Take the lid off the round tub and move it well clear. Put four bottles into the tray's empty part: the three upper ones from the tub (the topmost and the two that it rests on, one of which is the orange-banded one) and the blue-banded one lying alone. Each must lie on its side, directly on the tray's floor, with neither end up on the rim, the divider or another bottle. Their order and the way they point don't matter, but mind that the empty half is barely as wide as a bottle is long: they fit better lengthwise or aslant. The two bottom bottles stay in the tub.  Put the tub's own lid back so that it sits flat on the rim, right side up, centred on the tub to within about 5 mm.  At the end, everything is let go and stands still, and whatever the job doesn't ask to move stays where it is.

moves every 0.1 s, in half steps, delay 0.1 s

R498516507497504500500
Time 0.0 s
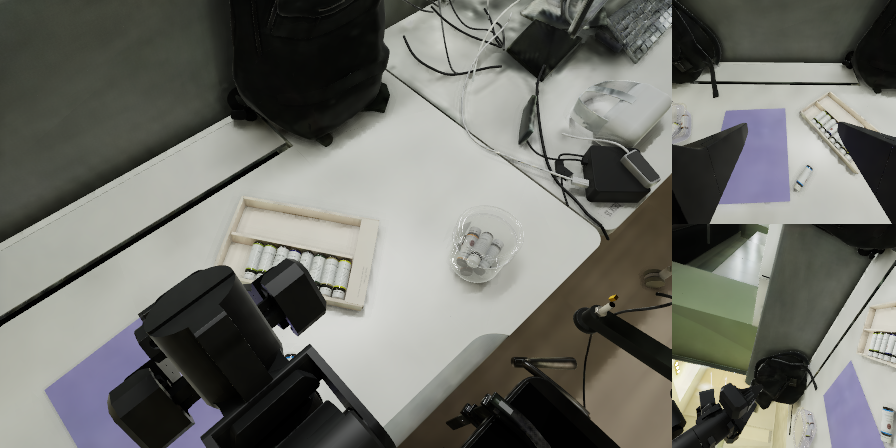C559 R467612290451564559575498566086

R496562524489514499500
R495622542479528496500
R504674546471540493500
R520706535470550491500
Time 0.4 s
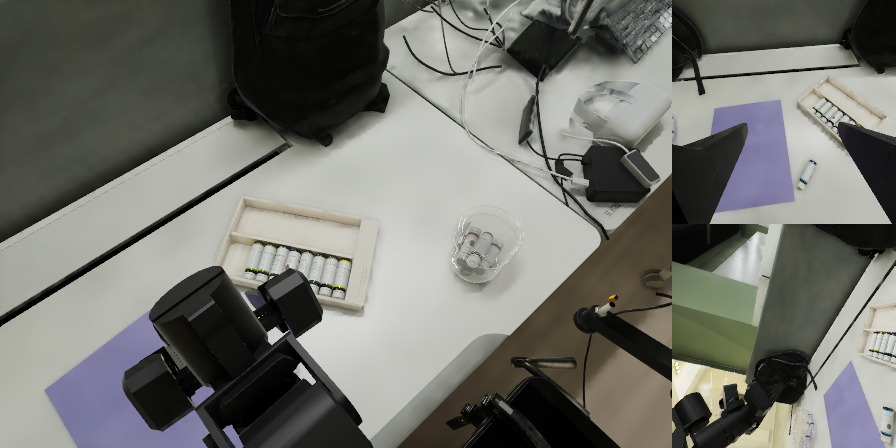C559 R466628295460571558583502556086

R543718515471554490500
R561708492476552489500
R567676475481548489500
R560630470487538493500
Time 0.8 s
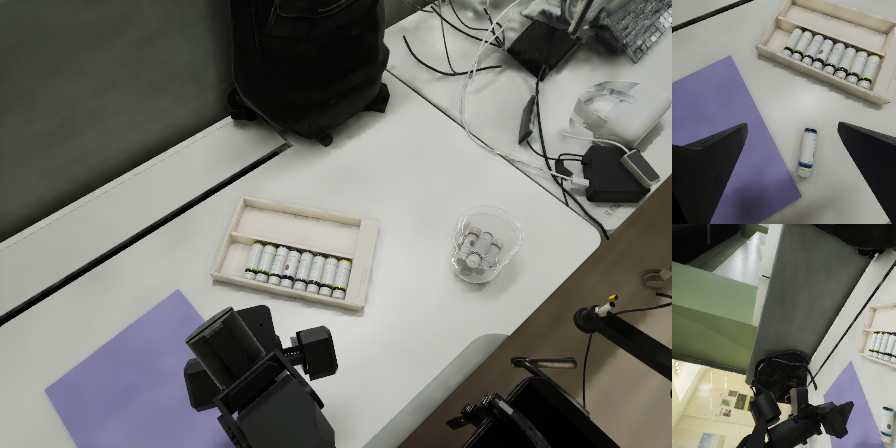C559 R474666298483583553596503526086

R542578476493524495500
R518530491497508497500
R503504500
hold
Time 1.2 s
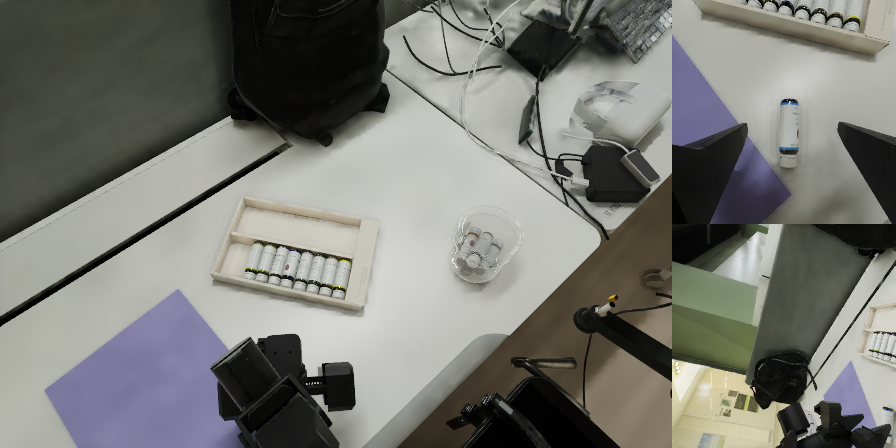C559 R483684293497586550600499508086

hold
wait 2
R499512498500504500495
R499524498498506501495
R499528498498506501490
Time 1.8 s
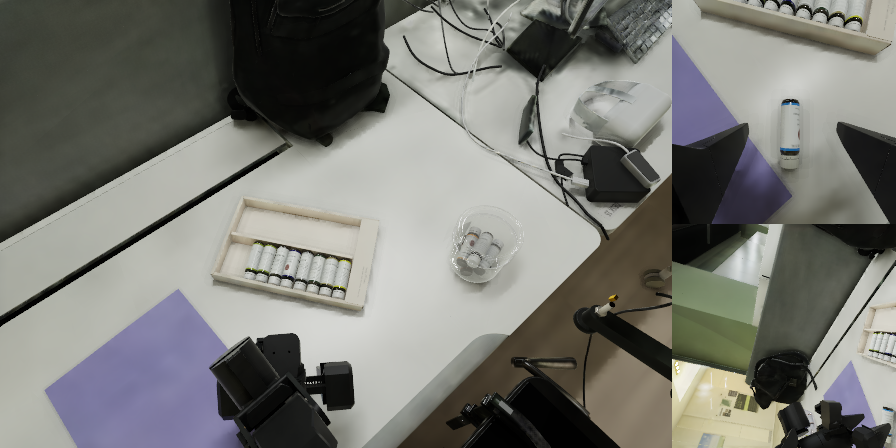C559 R482685293497587550600499507080

R500528500500502500490
R500530500500500500495
R502530499500500500490
R502524499500502500490
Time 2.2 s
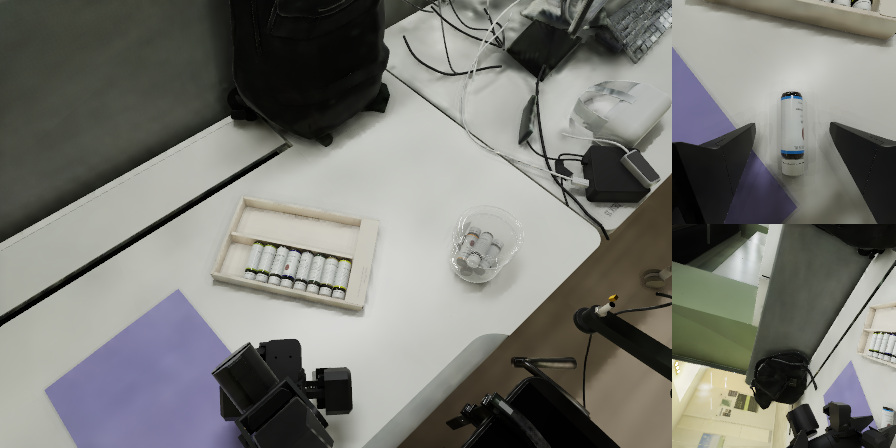C559 R482691293498587550600500505067

R500516500500500500490
R500510500500500500492
R500506500500500500490
R500502500499500498490
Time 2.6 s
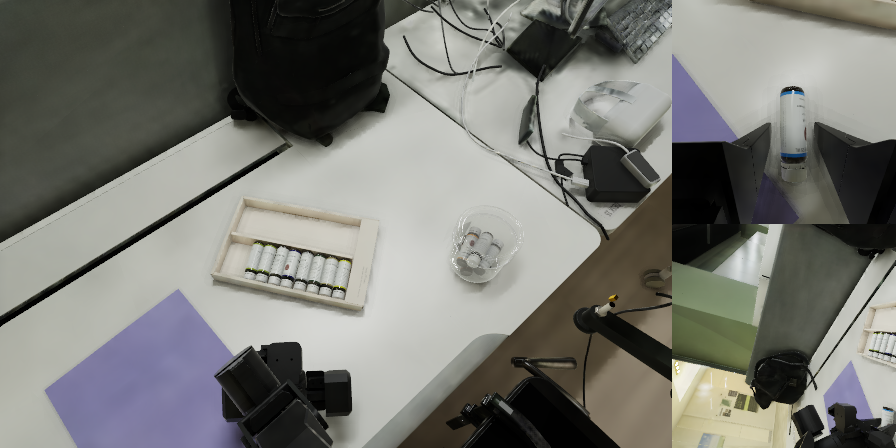C559 R482694293498587550600500505042

R502500499499500498490
R500500500500500500490
R500500500501500502490
R500500500500500500490
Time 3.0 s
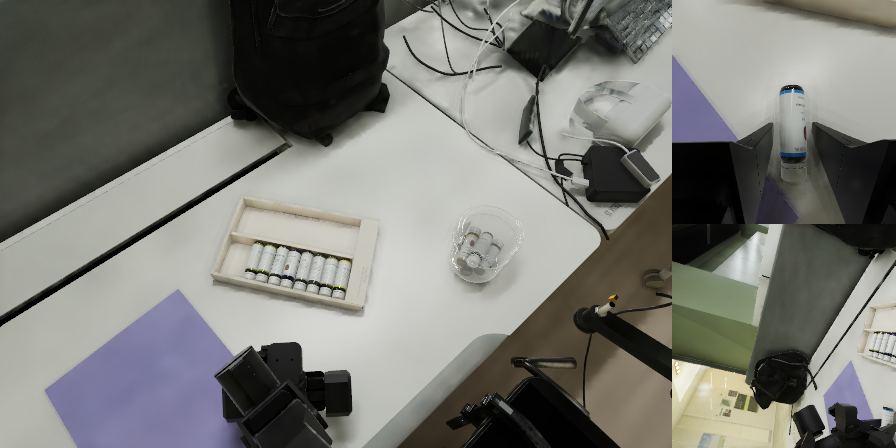C559 R482694293498587550600500505029

R500500500500500500490
R500500500500500500495
R500500500500500500495
R500458500500500500490
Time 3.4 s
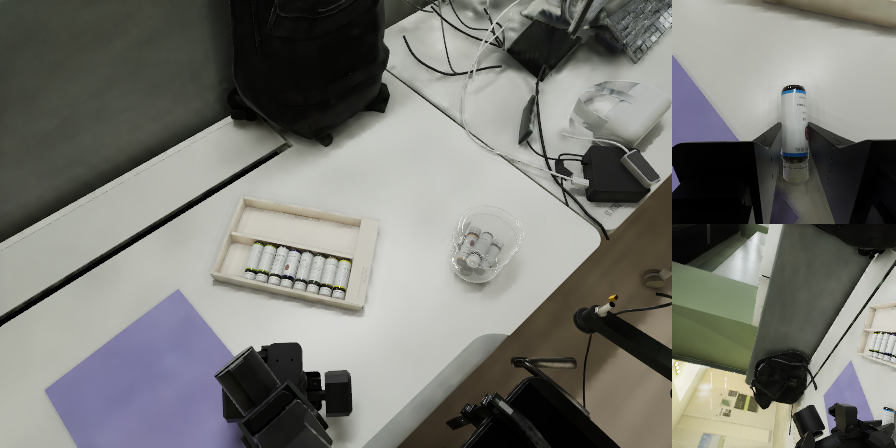C559 R482694293498587550600500505020

R500418500500500500495
R500436500500500500495
R500480500500500500495
R500500500501500502505
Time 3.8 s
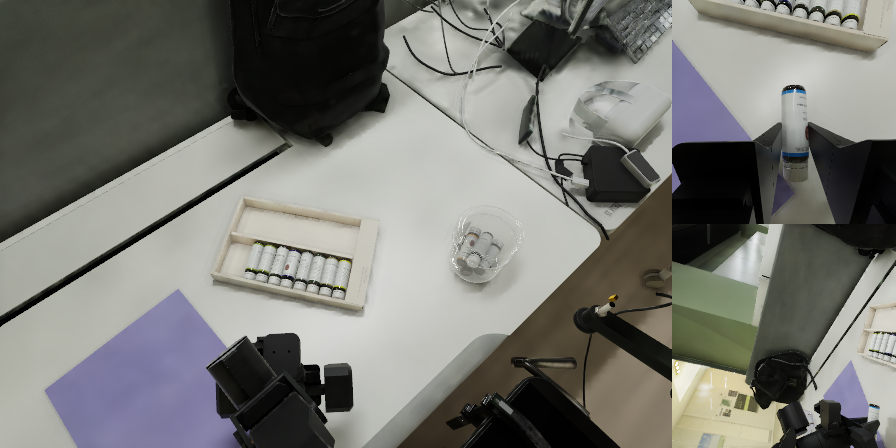C559 R482684293498587549600500505020

hold
hold
hold
hold
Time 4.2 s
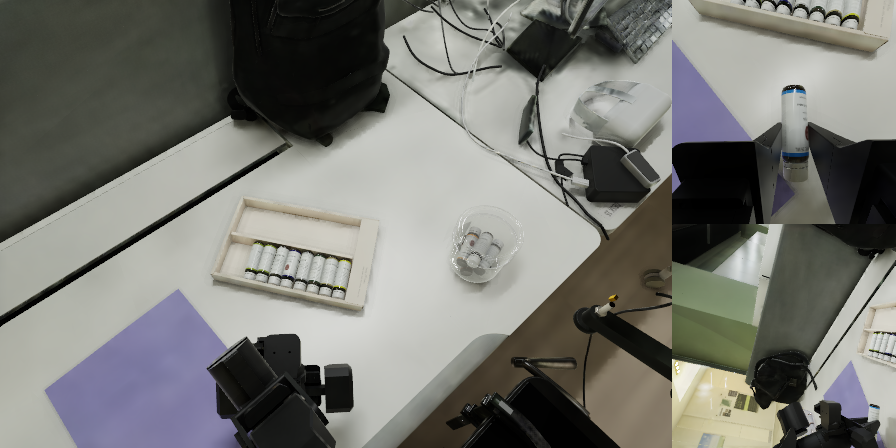C559 R482684293498587550600500505020

R497498505
R493496513500498500500
R483494527499494498500
R473492537497490500500
R466488550497488503500
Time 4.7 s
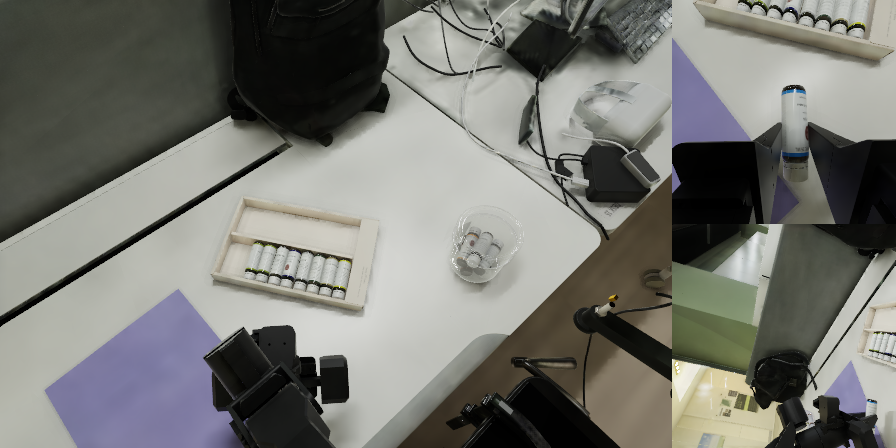C559 R481683295497587550600500506020

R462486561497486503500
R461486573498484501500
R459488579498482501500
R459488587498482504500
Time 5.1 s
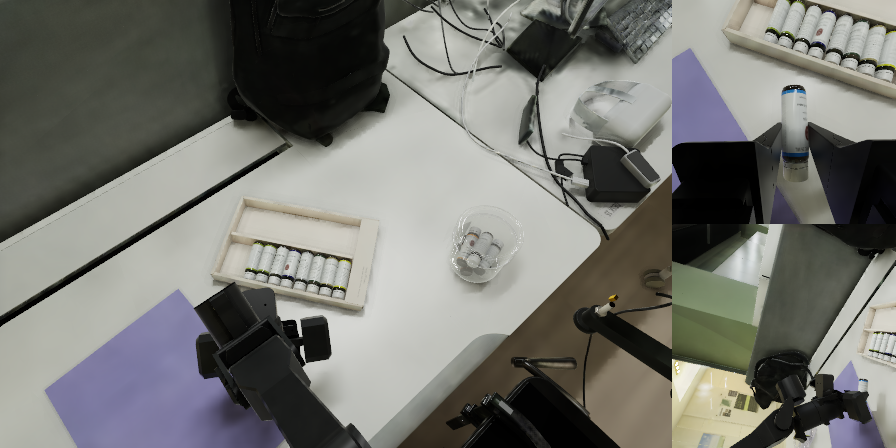C559 R473681307491588547599501516020

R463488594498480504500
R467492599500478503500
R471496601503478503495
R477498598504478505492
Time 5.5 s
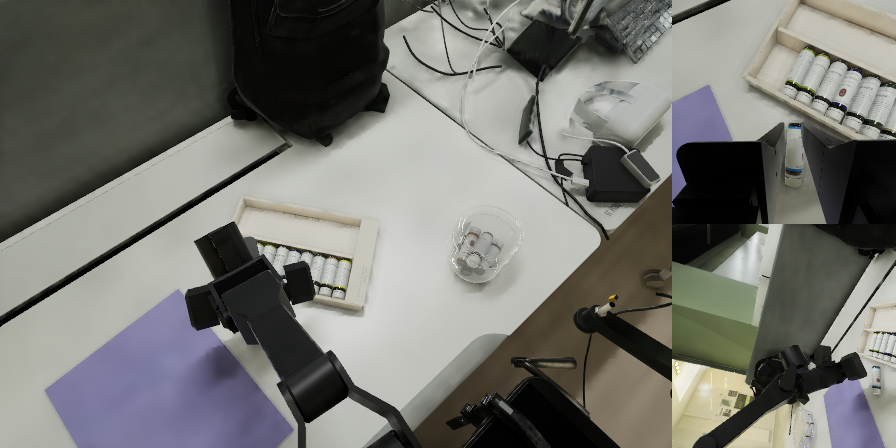C559 R465679328482588545595504531010

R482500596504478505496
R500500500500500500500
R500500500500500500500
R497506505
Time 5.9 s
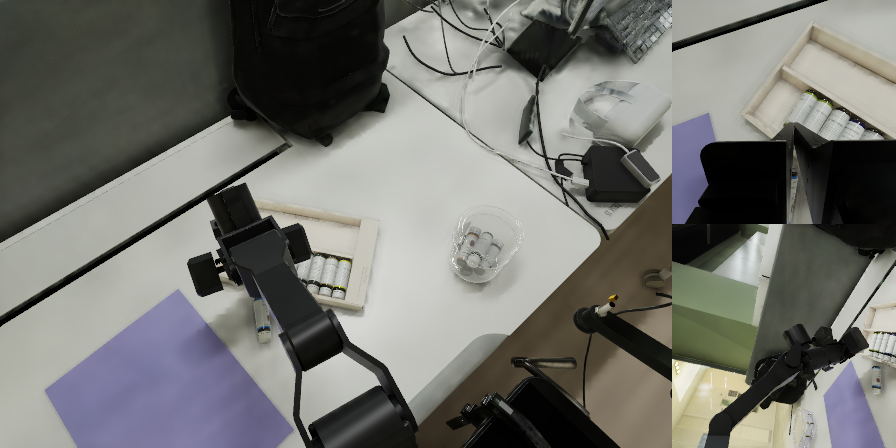C559 R463678340476586544592506540000

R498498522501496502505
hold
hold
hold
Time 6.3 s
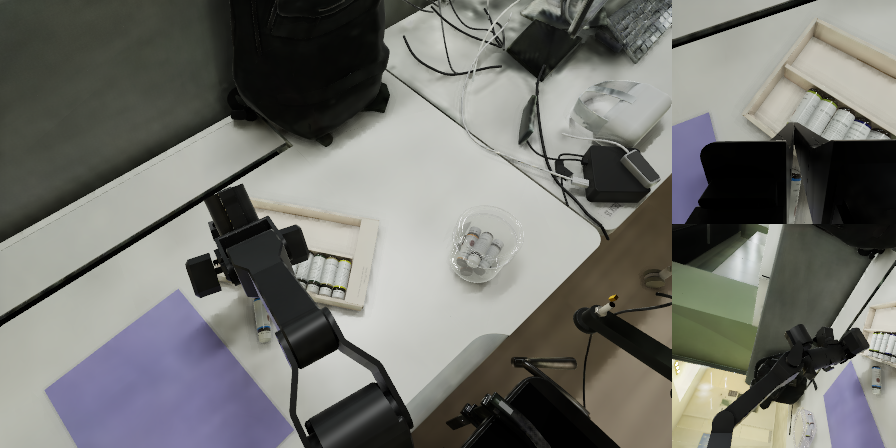C559 R462679340476587543592506540000

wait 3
R506502488499502498540
R507504477497504497540
R510506471497504497531
R510506471497504497510
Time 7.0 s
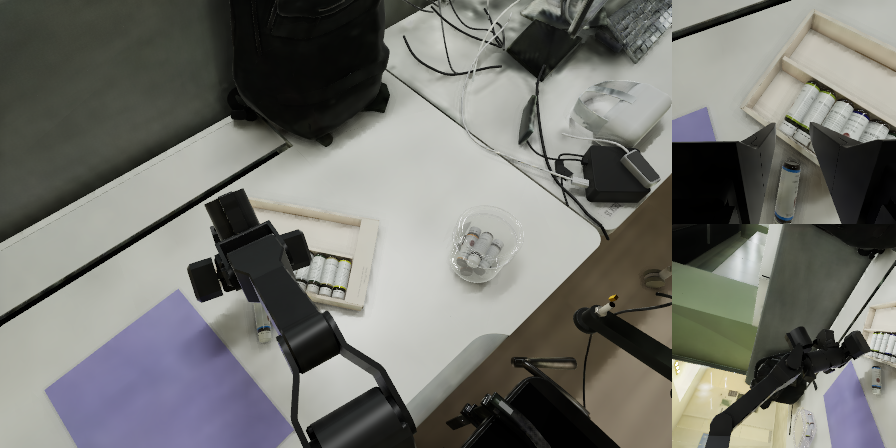C559 R463680338478588543592505538037

R511504473497506497500
R510504471497506497500
R509504472497506497500
R508506475
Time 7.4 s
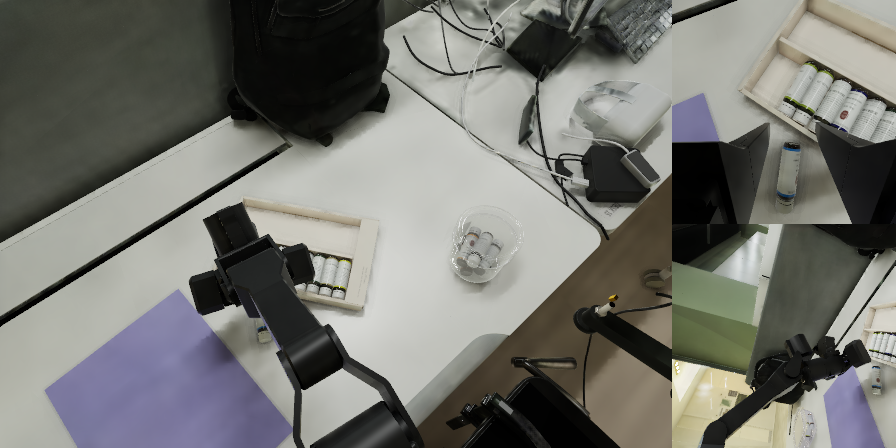C559 R465681332481589542594504535043

R508502478499504498500
R507504479497504497500
R506502482
R507504484499504498500
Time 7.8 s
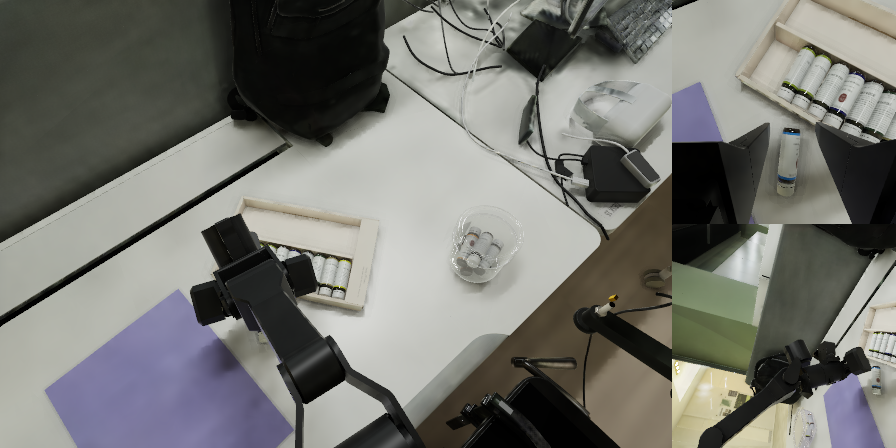C559 R467681328484590541595502532043

R506504485
R504502486499504498500
R504500486
R503502487499502498500
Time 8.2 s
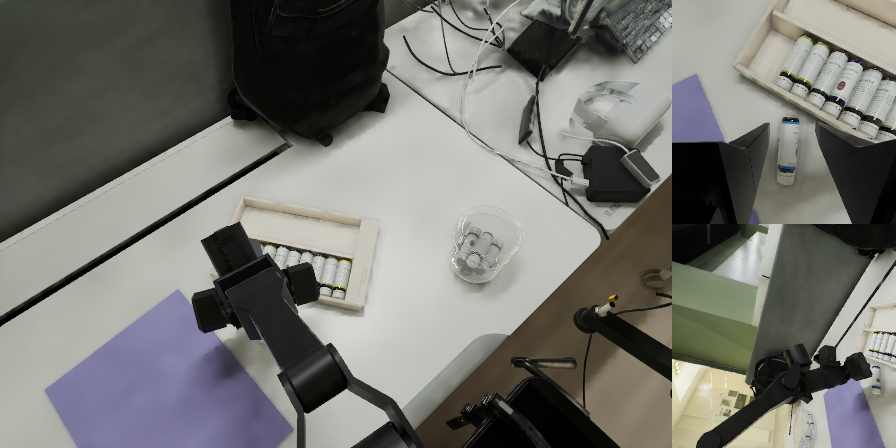C559 R468682325486590541595502530043

R504502489
R504502492499502498500
R502500490
R502500490
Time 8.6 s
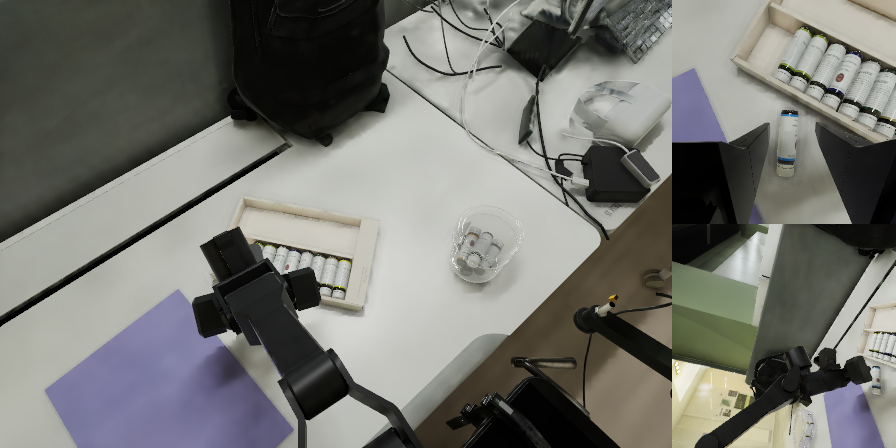C559 R469682323487591540596501529043

R504502492499502498500
R504502492
R504502492
R504502492499502498500
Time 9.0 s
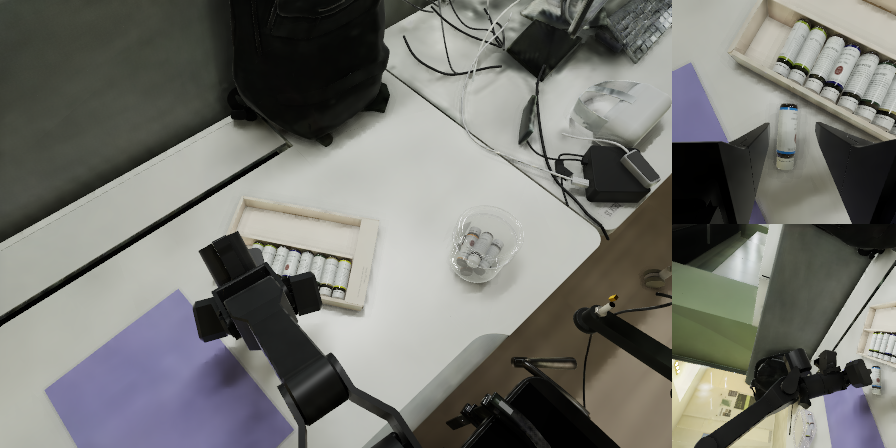C559 R469683321488591540596500528043

R502500490
R501500492
R504502492500502500500
R502500496
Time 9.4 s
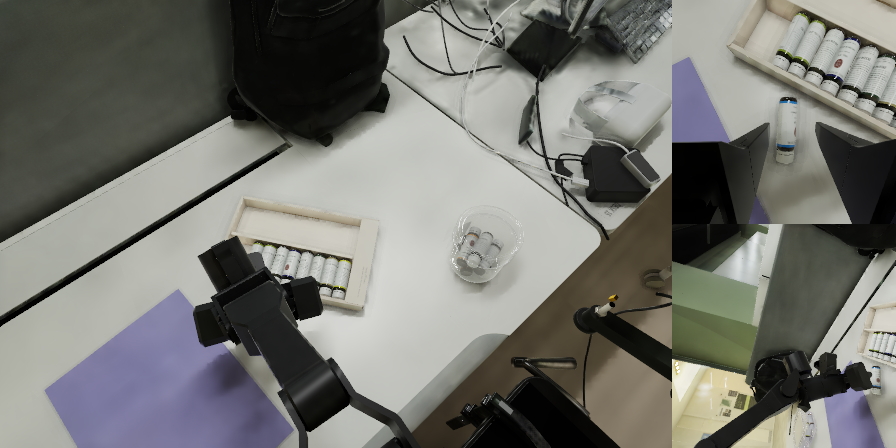C559 R470683319489591539596499528043

hold
hold
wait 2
R498512501500506500500
R496524501500510500500
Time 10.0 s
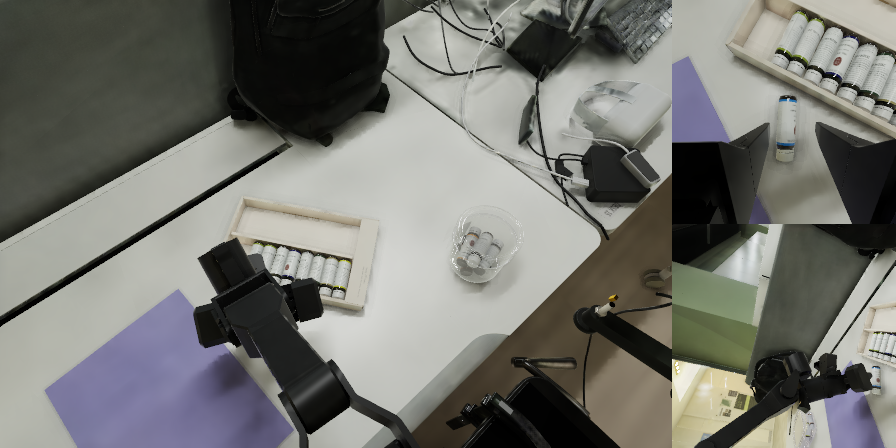C559 R470683319490591540596499526043

R493530501500512500500
R494522499500508500500
R499522498
R500526500
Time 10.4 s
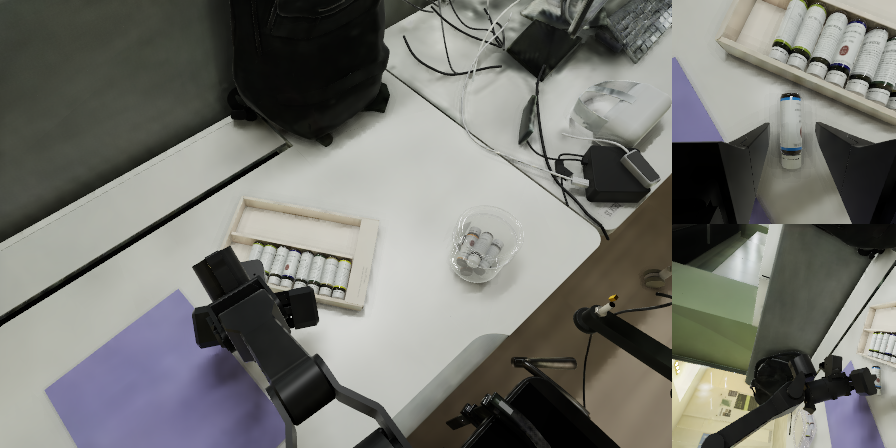C559 R469688319492591540598499520043

R502532499
R500526500
R500518500
R500512500
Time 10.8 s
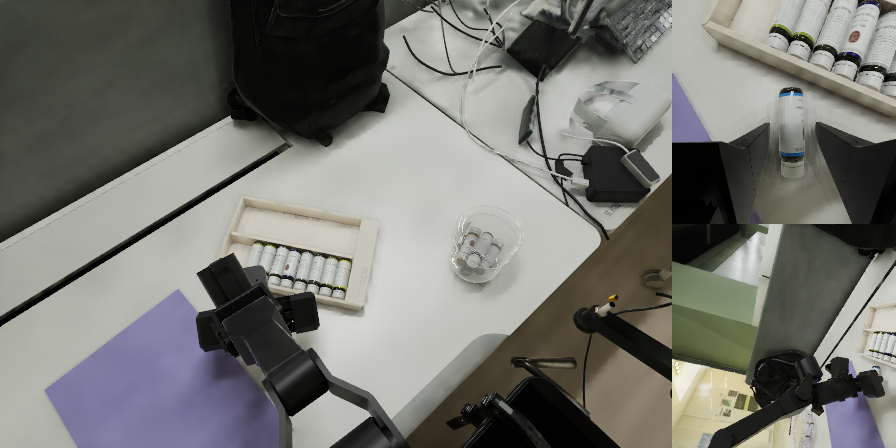C559 R469693319492591540598500520043

R500506500500500500495
R500504497500500500495
R500502497500500500490
R500502497500500500490
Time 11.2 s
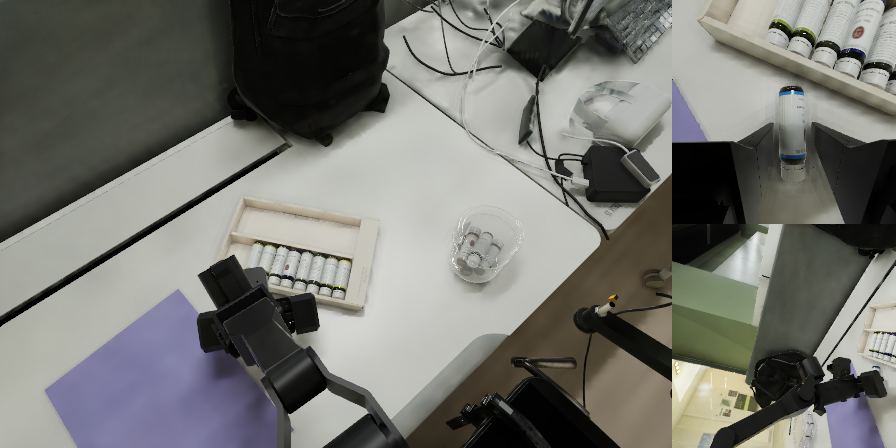C559 R469694319492591541598500520035

R500500500500500500490
R500500500500498500490
R500500500500500500490
R500500500500500500490
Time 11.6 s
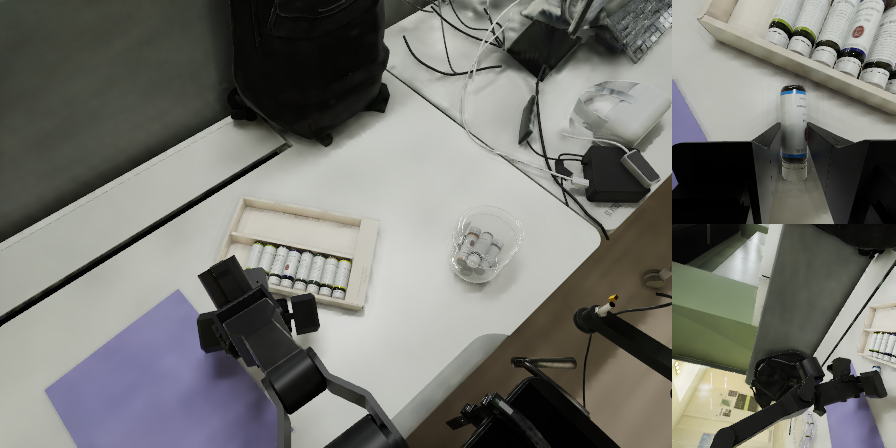C559 R469694319492591541598500520021

R500500500500500500490
R500500500500500500495
R500500500500500500495
R502460499500500500495
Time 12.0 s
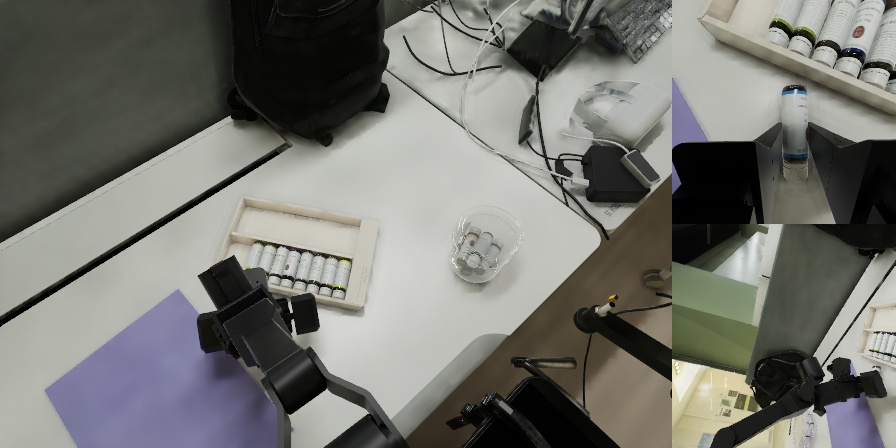C559 R469694319492591541598499520019

R499418498500500500505
R500434503
R500478503
hold
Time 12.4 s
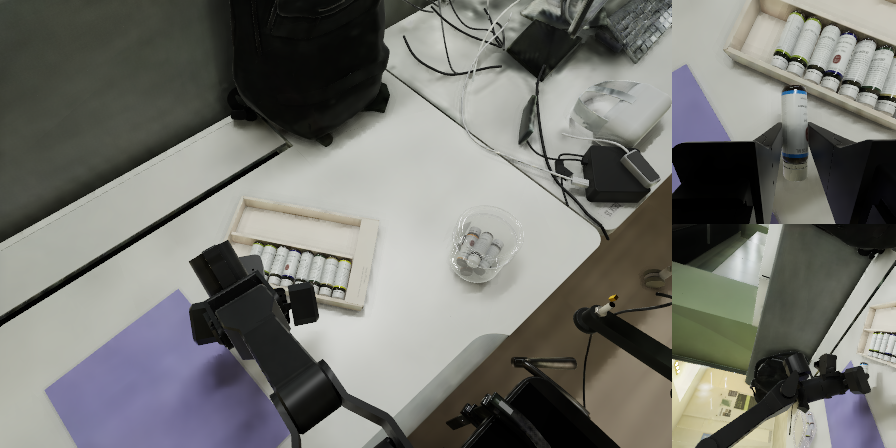C559 R469683319492591541598500520019

hold
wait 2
R497498505500498500500
R491496520501494502500
R485494543501490502500
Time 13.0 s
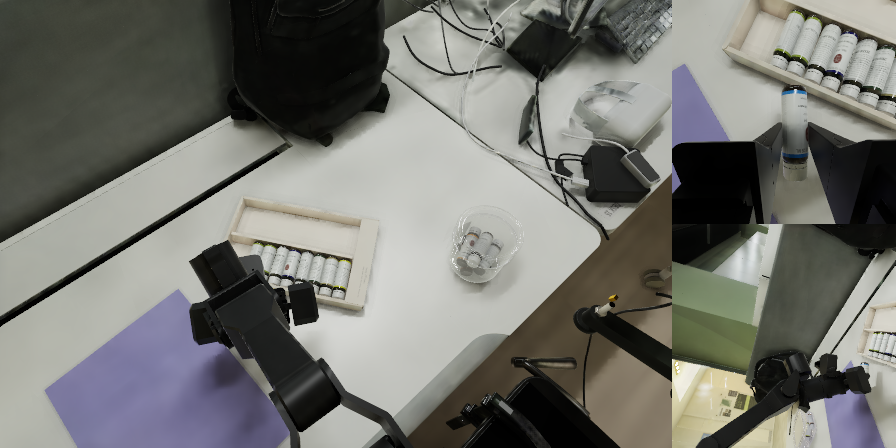C559 R469684320492591541598499520019

R480492565503484503500
R477490583505480503500
R477490593505478503500
R481490598508476504500
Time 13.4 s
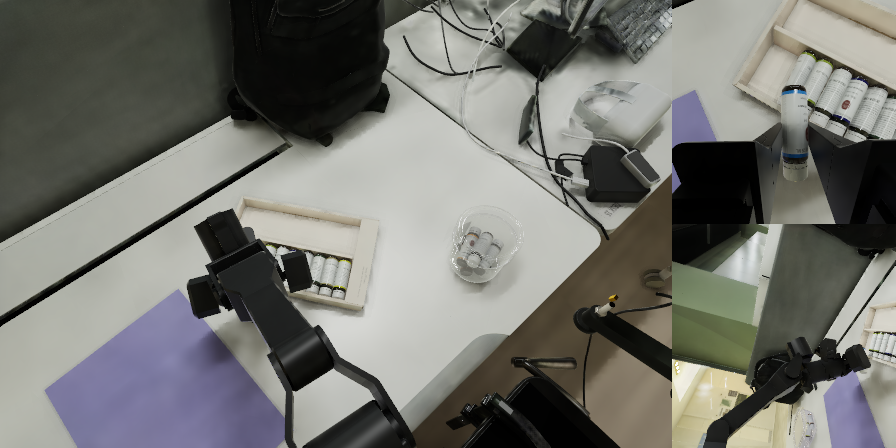C559 R465683331486590541596501530020

R486490601509474505500
R492492599510472502500
R498494594510474502500
R504498584511476501500
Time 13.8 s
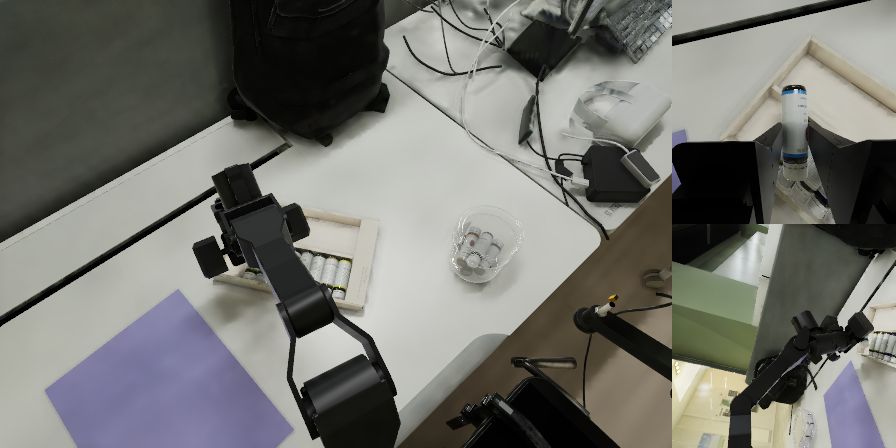C559 R463682353476587543588501548020

R506498572513478503500
R510500557511482501500
R508498542508486501500
R506498526506492501500
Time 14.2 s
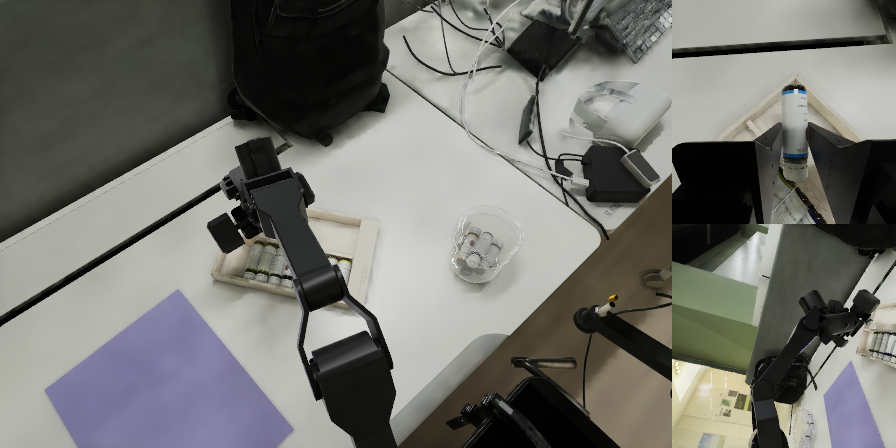C559 R464682365469584545581498559020

R500500510
hold
hold
hold
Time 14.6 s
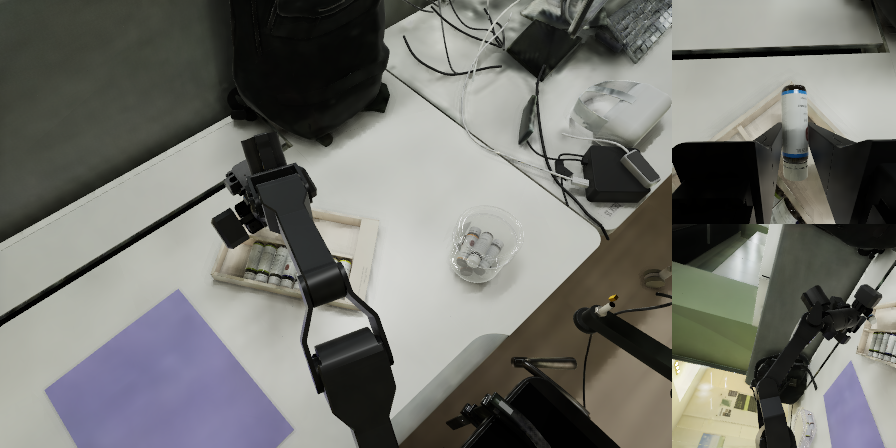C559 R465682369467583546579498561020

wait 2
R494508499
R487518497
R492526496
R499530498
R501530502
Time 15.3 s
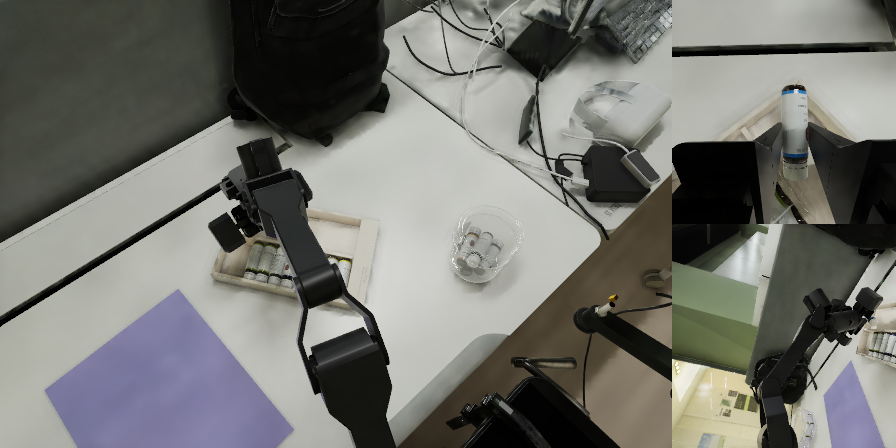C559 R463685368467583545578497562020

R501532502
R500522500
R503514500
R502508499
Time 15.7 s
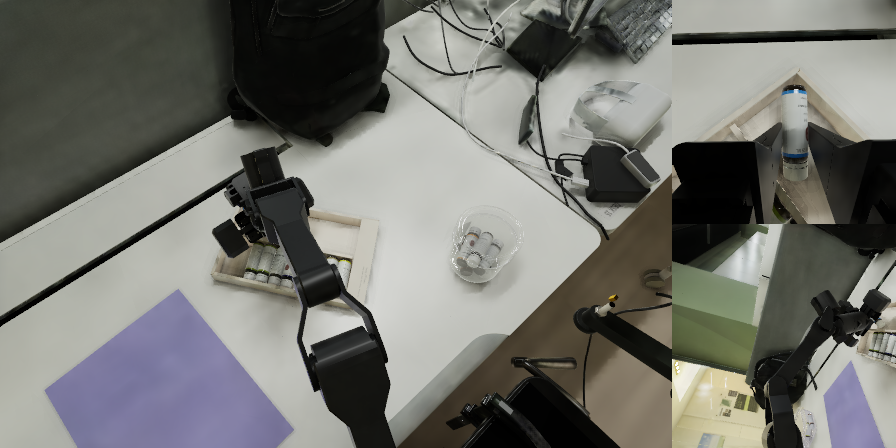C559 R463690368467583545579497562020

R500506500500500500514
R500502500500500500512
R500500500500500500507
hold
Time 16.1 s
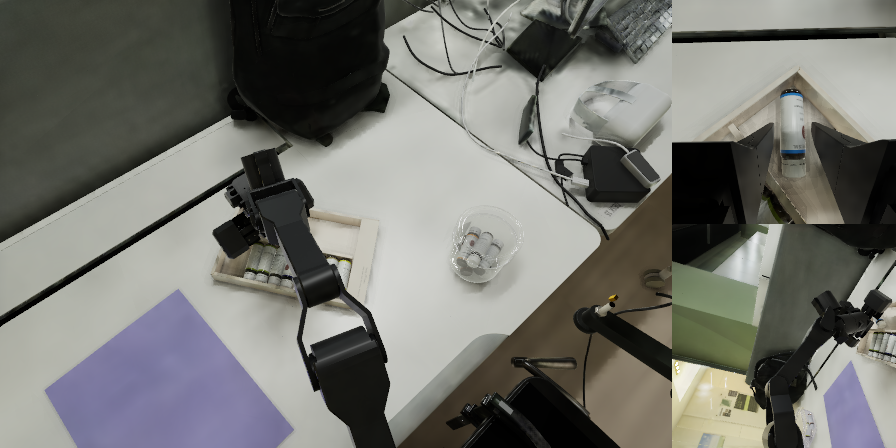C559 R463691369467583546579497562032

hold
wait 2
R500458497
R502416496
R500432500
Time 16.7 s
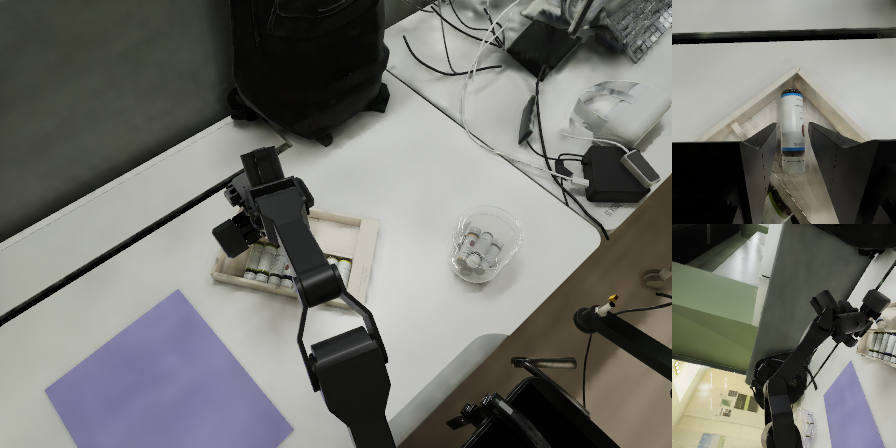C559 R463690368467583545579498562029

R500474503
R500504500
hold
hold
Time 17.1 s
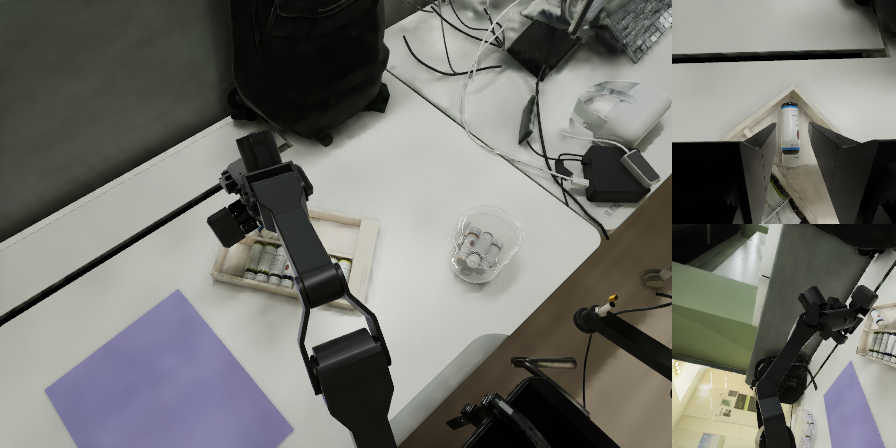C559 R463681368467583546579497562029

hold
R503500500498502501500
R513498503497508503500
R526498507495516504500
R538492513495524507500
R552492517495530509500
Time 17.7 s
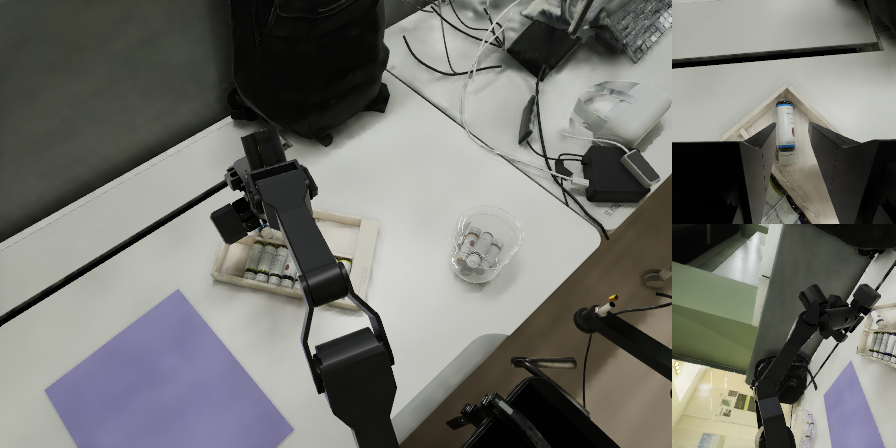C559 R466680369468583546583501556029

R565490520493538513500
R576490518491544515500
R585488519490550516500
R593486517491554518500
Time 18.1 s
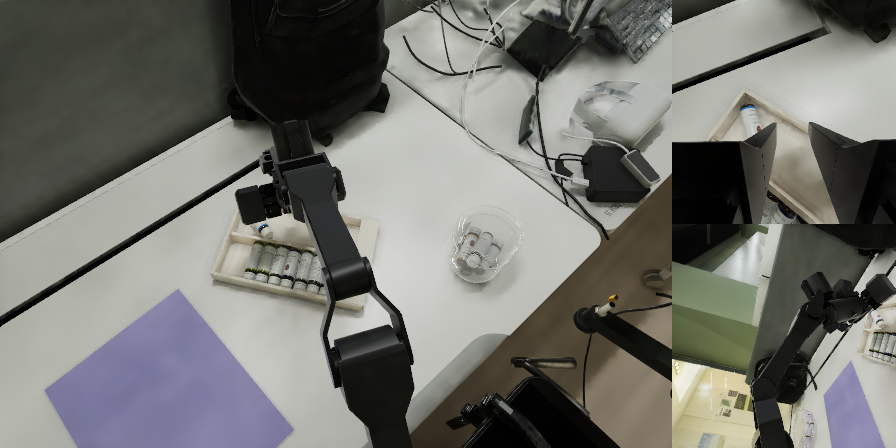C559 R479678373474583550594510531029

R601484517493558521500
R610486512492562522500
R614486511493564523500
R617482506494568525500
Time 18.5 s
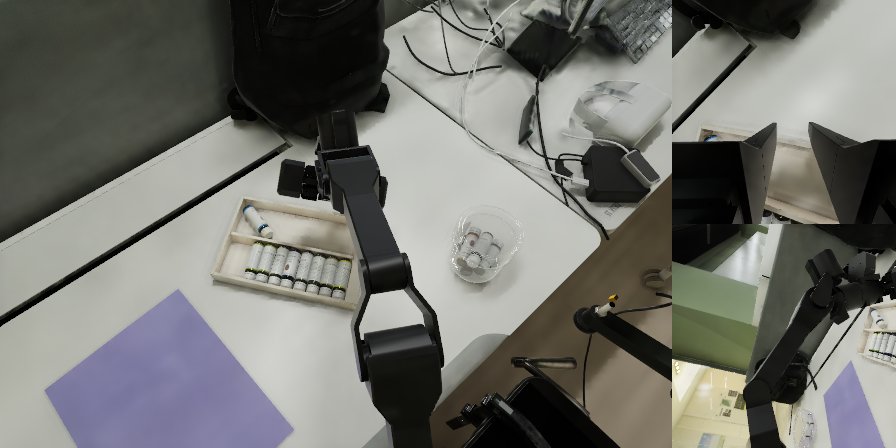C559 R497676376483583553597522496029

R621482500496570527500
R623484496497570528500
R623484491499570527500
R621484485500570526500
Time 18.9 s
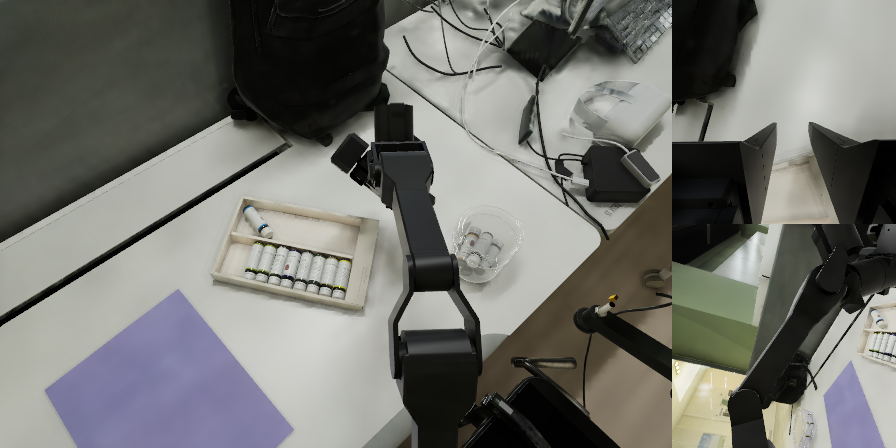C559 R524672377497583556575539447030

R619482482503570526500
R615482477503568526500
R611484472506568526500
R606482469506564523500
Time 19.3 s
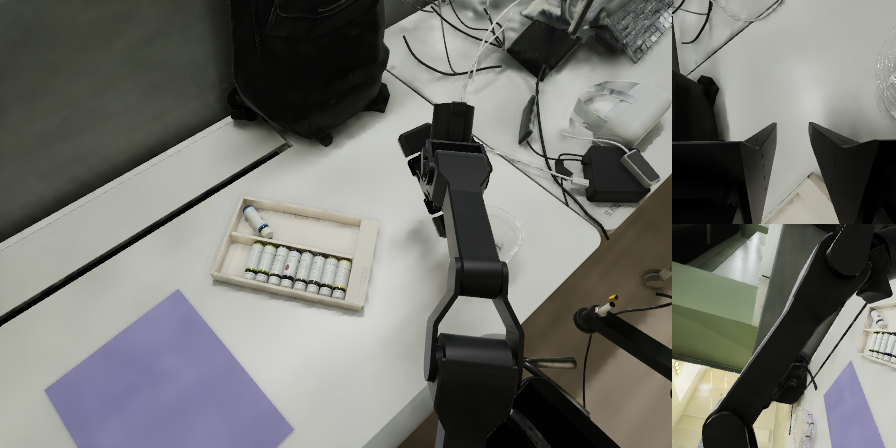C559 R548668373510583555534549420030

R600484468508560522500
R593484469508556519500
R583488466508552519500
R572488468508548517500
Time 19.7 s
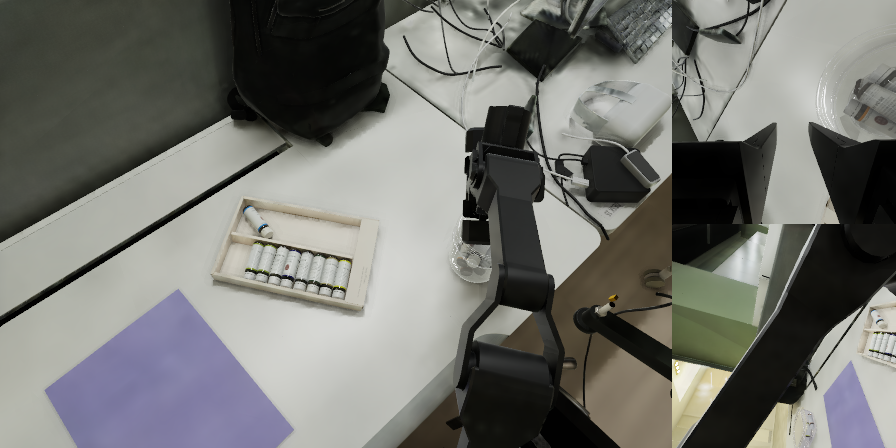C559 R565665368519582553497555416030

R561490471508542514500
R554494475507536512500
R542492479505528509500
R530494483505520506500
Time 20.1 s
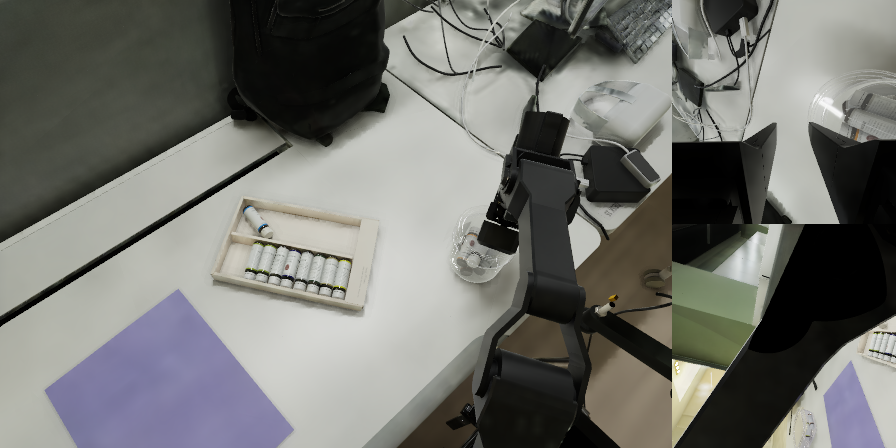C559 R579663361528582550465557426030

R518496491503510503500
R507498497
hold
hold
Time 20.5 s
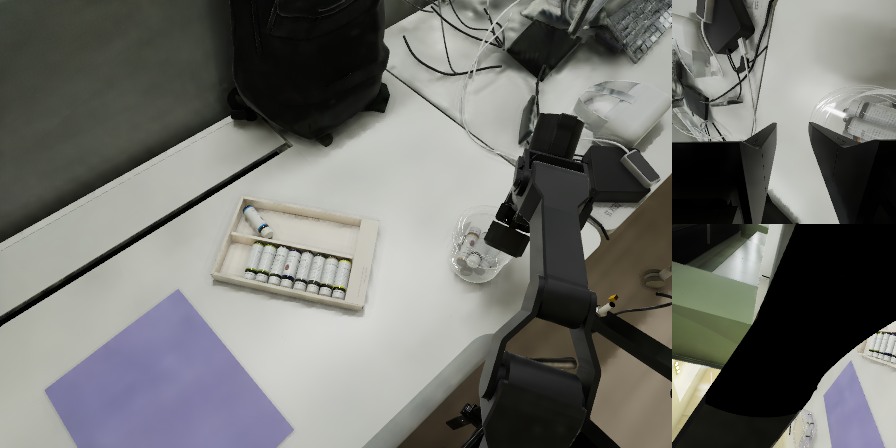C559 R583663360529582549459557429030

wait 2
R498506510
R495514519498496501500
R493518523
R493518523498494501500
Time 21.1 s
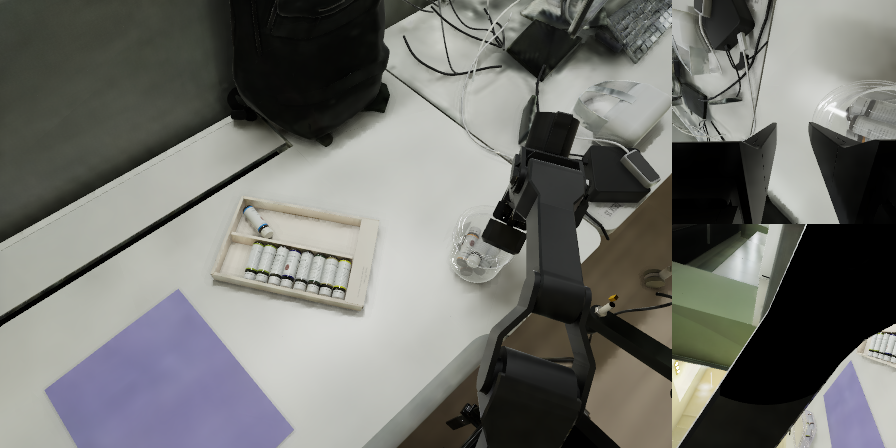C559 R582664362529582549460557428030

R493518523498494501500
R493516523497494503500
R493518523
R495510517498496501500
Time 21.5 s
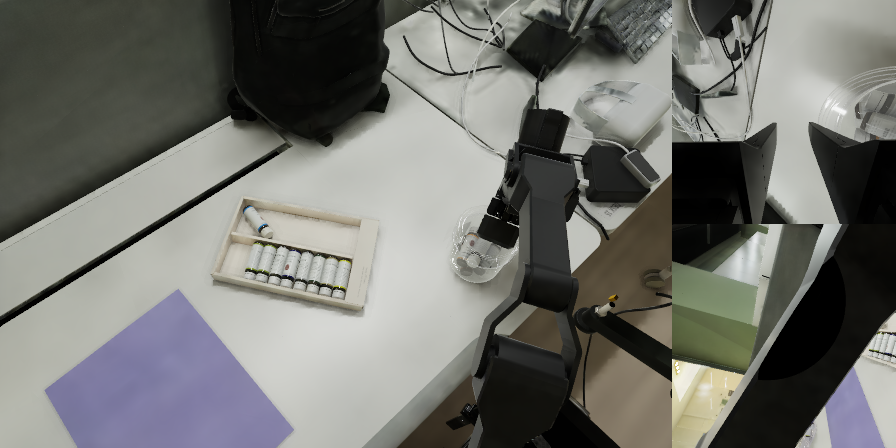C559 R581668367526583549462555426030

R500516510502498499500
R502520506
R503518500
R499510496497500500500
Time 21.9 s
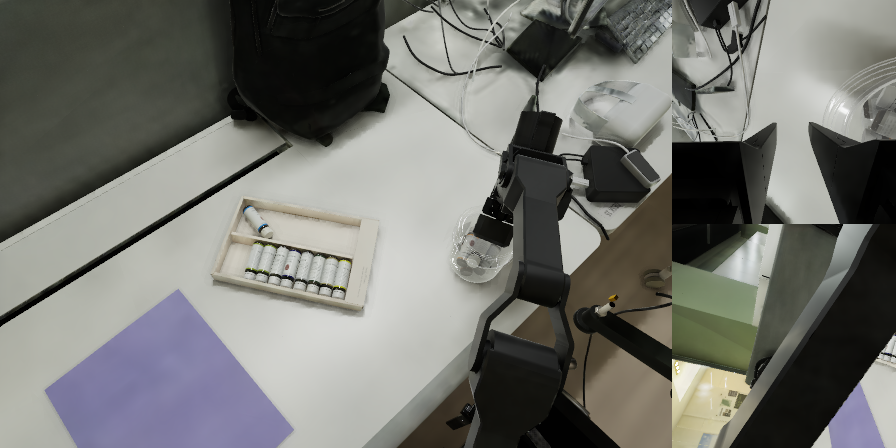C559 R580671369525583550463556426030

R495506491496500501500
R496502488494502502500
R494504487495500504500
R496504488495500504500
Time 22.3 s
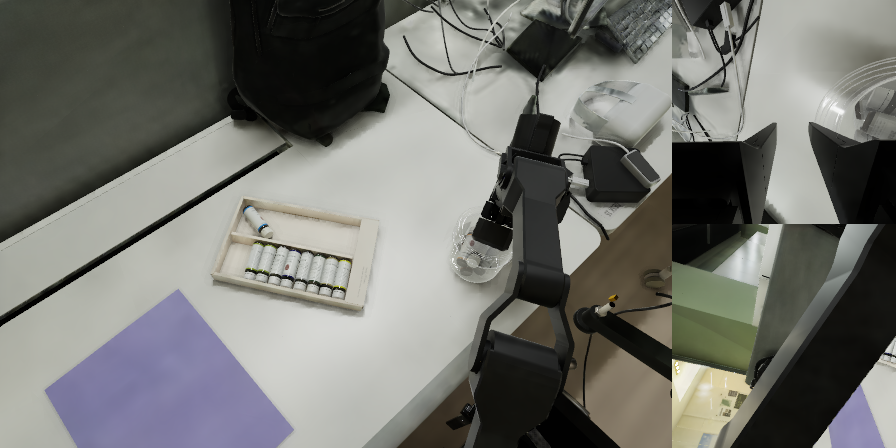C559 R579672367524585547463553424030

R494504489494500502500
R494502489494500502500
R493502488495500504500
R494502487495502504500
